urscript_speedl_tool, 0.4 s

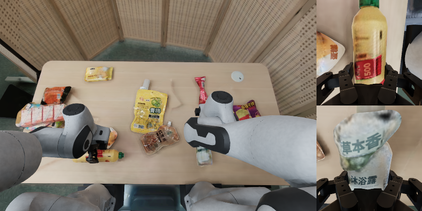R 218 835 157, 1 97 -25, 100 0 3, 63. L -281 845 87, -1 94 -35, 0 -35 -94, 52. Camera 903, 1 93 37, 100 -1 0

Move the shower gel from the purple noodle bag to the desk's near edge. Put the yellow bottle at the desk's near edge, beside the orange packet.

speedl(in_tool([0.017, 0.002, 0.069, -0.01, 0.00, 0.00]), a=5) # right
rq_move(183) # right
speedl(in_tool([-0.001, -0.006, 0.020, 0.01, 0.00, -0.01]), a=5) # left
rq_move(219) # left
